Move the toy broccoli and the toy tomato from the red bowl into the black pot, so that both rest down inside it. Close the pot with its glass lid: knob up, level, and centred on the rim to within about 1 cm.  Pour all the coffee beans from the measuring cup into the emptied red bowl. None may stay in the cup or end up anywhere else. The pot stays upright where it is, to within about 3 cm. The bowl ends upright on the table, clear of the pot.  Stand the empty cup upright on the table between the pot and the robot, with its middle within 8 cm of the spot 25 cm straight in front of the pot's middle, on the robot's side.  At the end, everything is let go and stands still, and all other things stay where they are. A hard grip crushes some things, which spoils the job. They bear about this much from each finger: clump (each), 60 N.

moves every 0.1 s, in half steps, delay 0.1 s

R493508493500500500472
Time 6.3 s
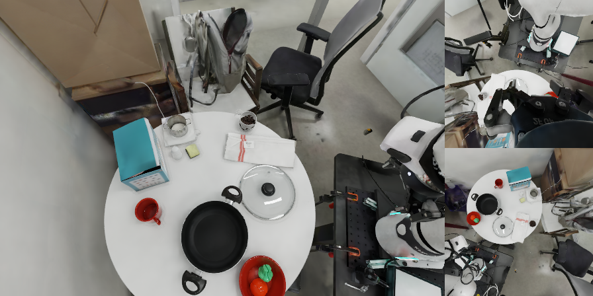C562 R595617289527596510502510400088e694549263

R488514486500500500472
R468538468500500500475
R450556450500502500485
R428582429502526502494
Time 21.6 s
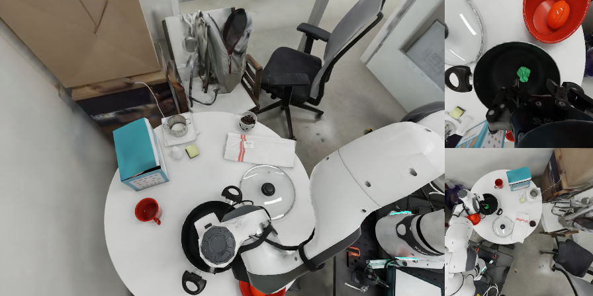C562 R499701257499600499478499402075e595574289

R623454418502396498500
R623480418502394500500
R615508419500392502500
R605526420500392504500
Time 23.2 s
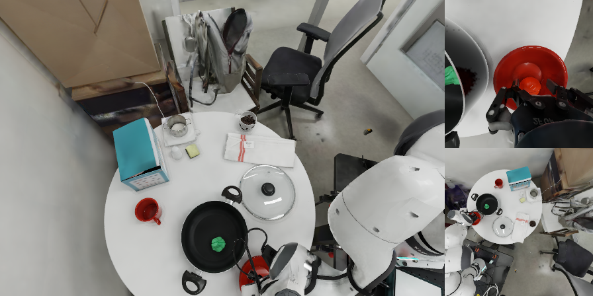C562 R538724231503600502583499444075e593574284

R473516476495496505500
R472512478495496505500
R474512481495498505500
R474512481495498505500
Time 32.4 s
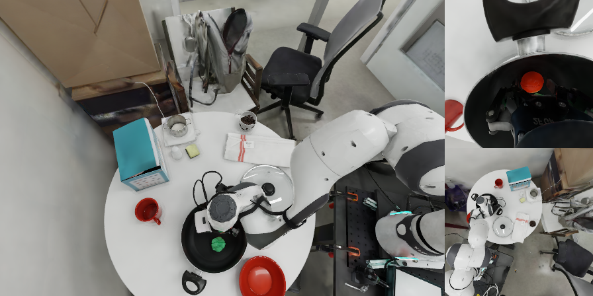C562 R501725280500600500584500445076e591588303

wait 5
R500488500
R500476500
R502440500
R504408500
R523372509
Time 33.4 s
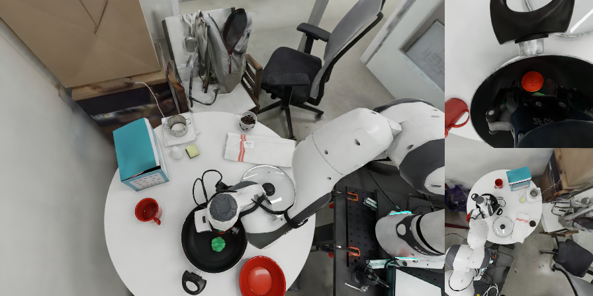C562 R500720281498600500583501445075e594584303

R544350521
R579356546501498494500
R607372564501496494500
R637410583501496494500
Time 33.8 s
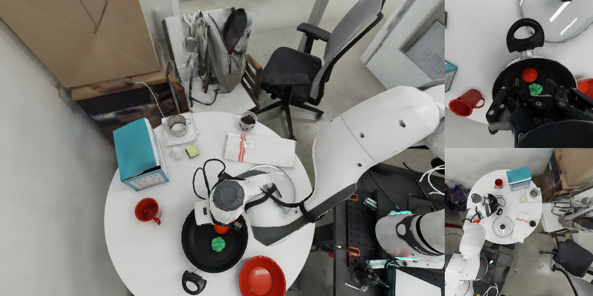C562 R504700286497600500582502443075e604571304

R658442594501496494500
R665472597499496494500
R663488597
R652514589
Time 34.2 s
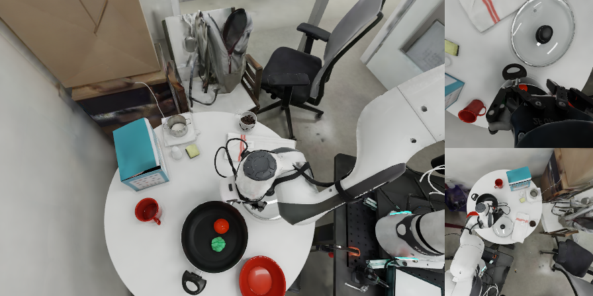C562 R526694302501600500582500443075e619559304

R641534584
R613566564
R586590551
R551598530500494504500
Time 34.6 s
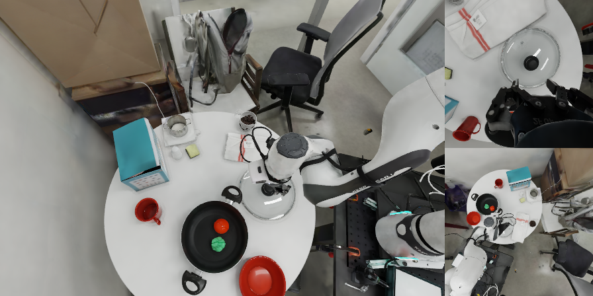C562 R547702315502600501581499442075e626556306

R523598513498494504500
R498588498
R485578492
R477562493
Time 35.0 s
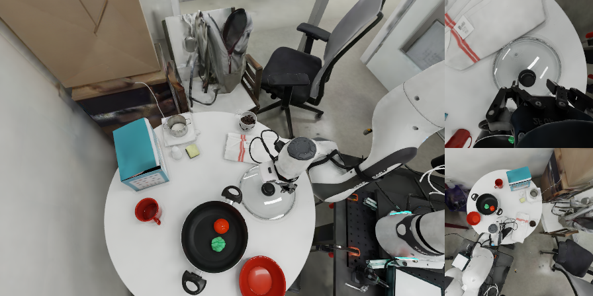C562 R553713317501600501582500443075e624559310

R472550499
R470536500
R471524503
R472516501
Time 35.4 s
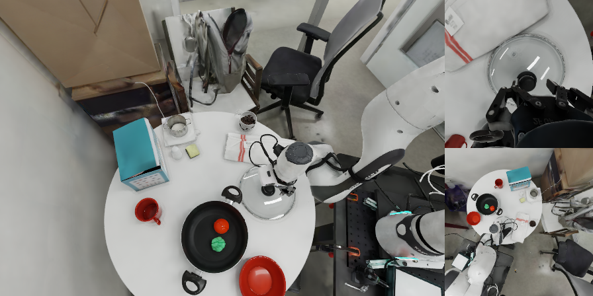C562 R553719317501600500582499443075e620563312

R474514501
R474512501
R476512501
R478512499
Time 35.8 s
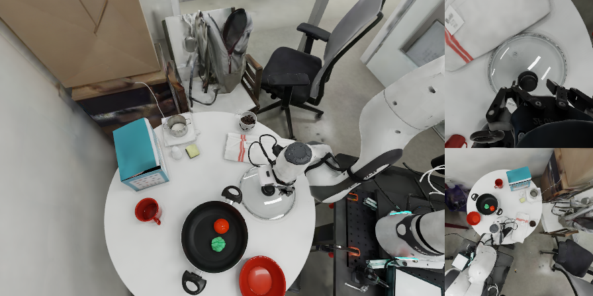C562 R552719317500600500583500444075e620563313

R486512500
R492508501
R498504502
hold
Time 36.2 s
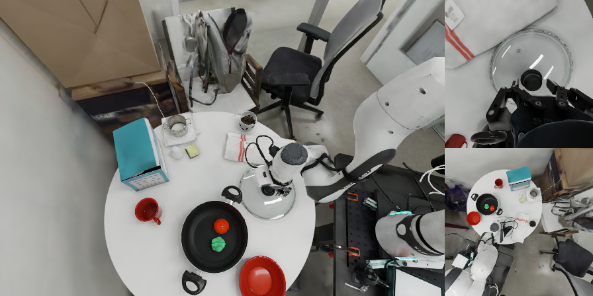C562 R550721317500600499583500444075e618565314

R504496500
R504494500
R504494500
R504494500
R504494500
R504494500
R504494500
R504494500
R504494500
R504496499
R506498499
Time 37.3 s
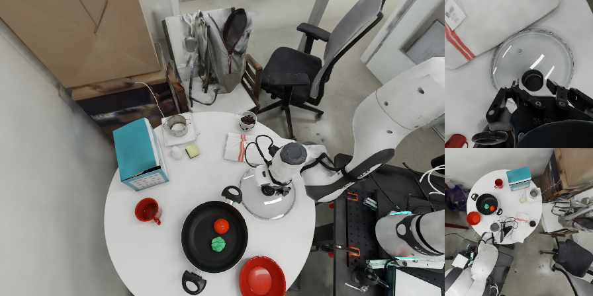C562 R549721317500600500583500444075e618566314

R506498497
R504500497
hold
hold
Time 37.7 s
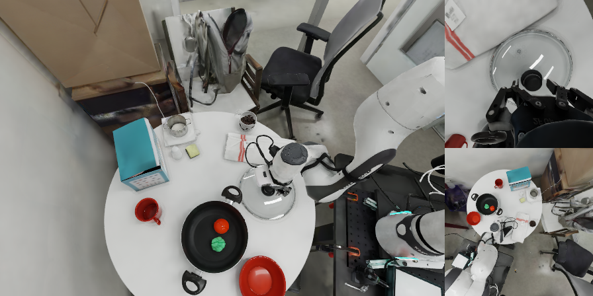C562 R550721317500600500583500444075e618565314

hold
hold
R500500500500500500460
R500500500500500500460
R500500500500500500460
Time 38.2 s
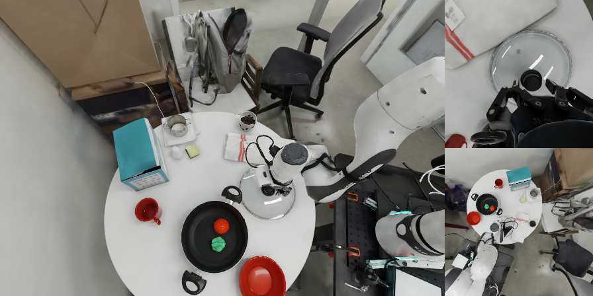C562 R550721317500600500583500444062e618565314

R500500500500500500460
R500500500500500500460
R500500500500500500460
R500500500500500500460
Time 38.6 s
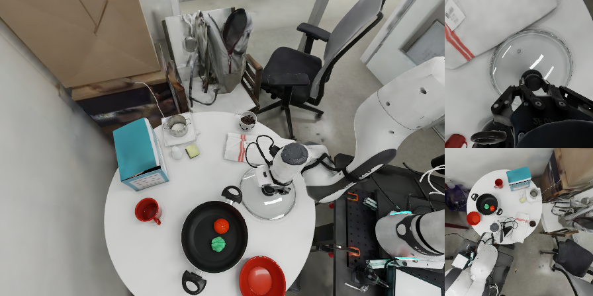C562 R550720317500600500583500444046e618565314

R500500500500500500460
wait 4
R508492501
R518482502
R520454502
R520426502
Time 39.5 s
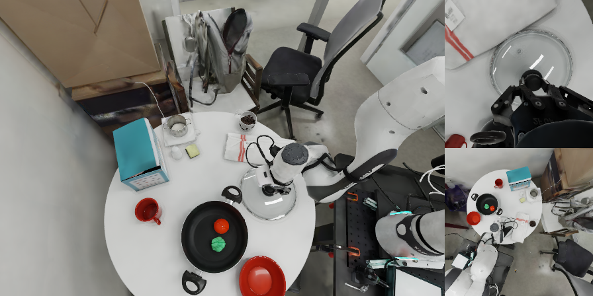C562 R551720317500600500583500444046e619564313

R513380506
R507342509
R501318506
R500308504506496499490
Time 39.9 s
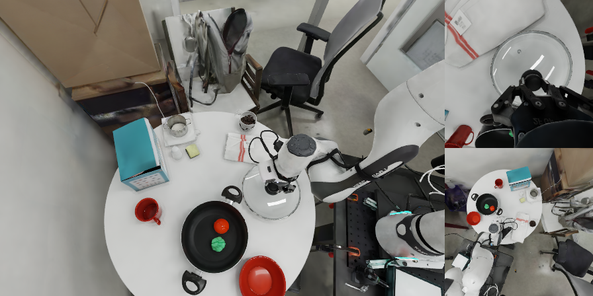C562 R551704315499600496582498442046e628555306

R478334483508496499490
R458362467508496499490
R419408436508494499490
R383442415504496500490
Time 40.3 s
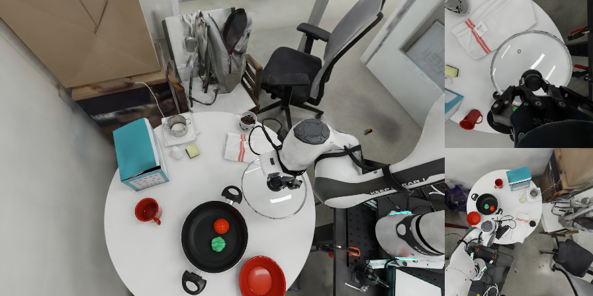C562 R547683310501600500582499443046e635547292

R351466401
R332482395
R322494393494502503490
R317502395492502501490
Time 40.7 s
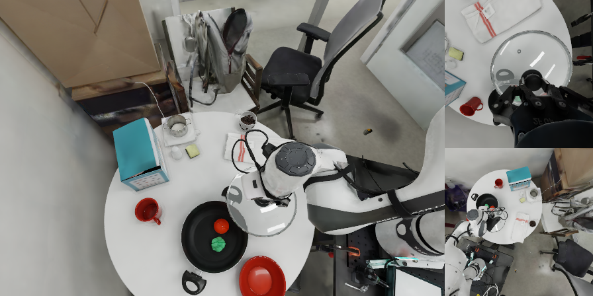C562 R530678293500600504584502445046e628549291

R319510399492504501490
R319514401492504499490
R337532416494504499490
R355550430494504499490
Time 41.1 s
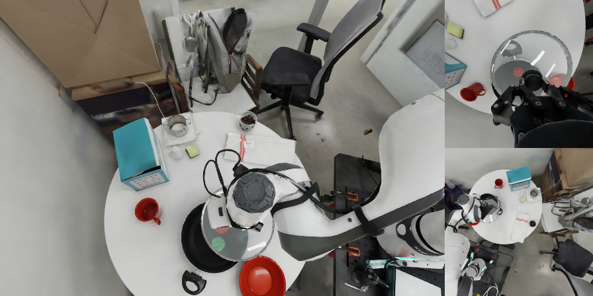C562 R511679278500600502584501445046e615557295

R390564458
R418570480
R442560499
R455546507
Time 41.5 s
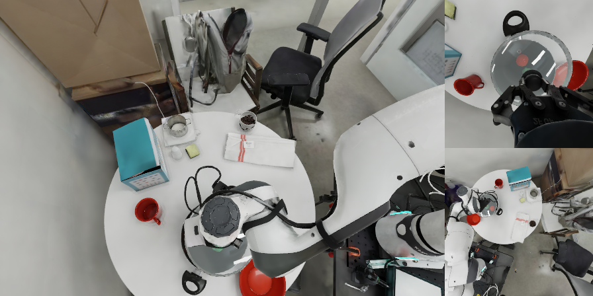C562 R499687269501600500583499445046e602568296

R463524508
R465508506
R467498504
R469496504
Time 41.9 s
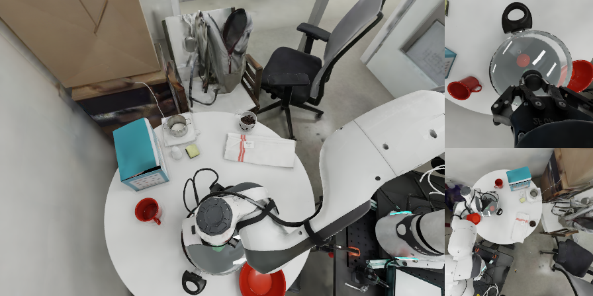C562 R498692269502600499583498444046e599572297

R471498505
R473498507
R477500505
R483502504
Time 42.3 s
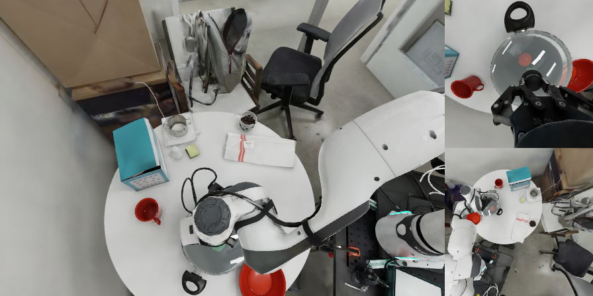C562 R495691270501600500583499444046e598572297

R492504501
R498502500
hold
hold
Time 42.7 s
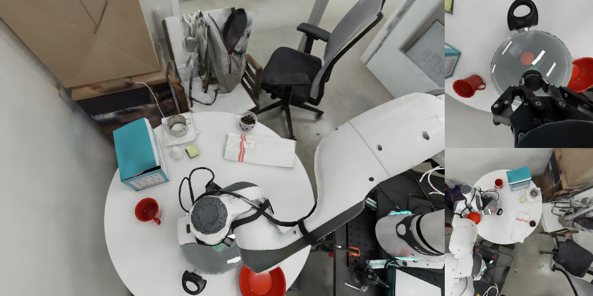C562 R494692270500600499583500444046e598574297

R502498500
R504498500
R504502500
R502508500
R502512500
R502518500
R502520500
R500520500
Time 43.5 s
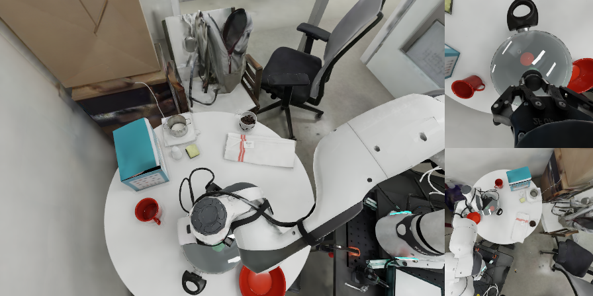C562 R495693270501600500583499444046e597574297

R498516500
R496510498
R494506497
R492502497
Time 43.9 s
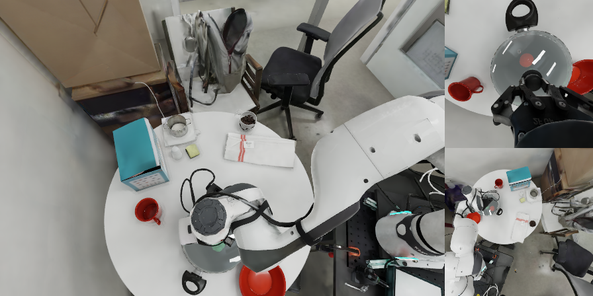C562 R495695271502600500583499444046e597575297

R494502497
R494502497
R496502500
R498502500
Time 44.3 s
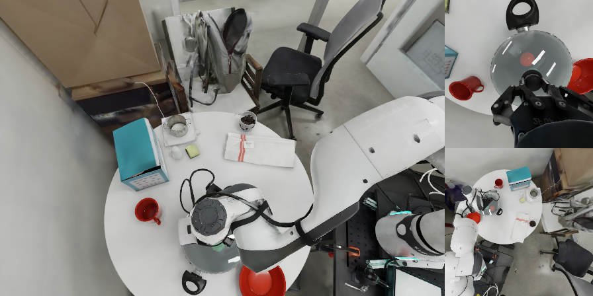C562 R494695270501600500583499444046e596575297

hold
hold
hold
hold
R502500500500500500540
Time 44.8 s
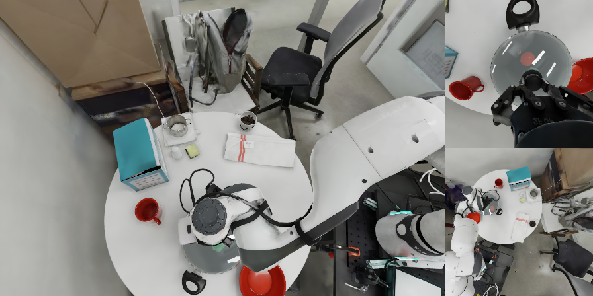C562 R494695270500600500583499444046e596575297

R502500500500500500540
R502500500500500500540
R506502499500500498535
R508504499500498498526
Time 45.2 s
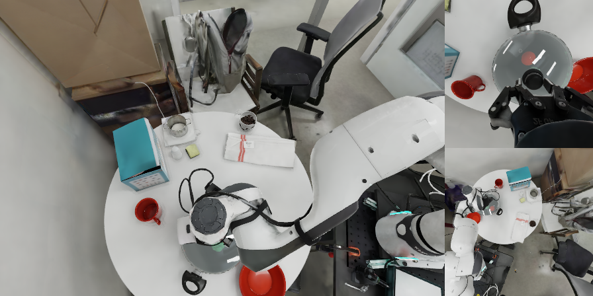C562 R493695270500600500583500444066e596575297

R510506499500498498518
R510506499500498498509
R510504501
R508504501
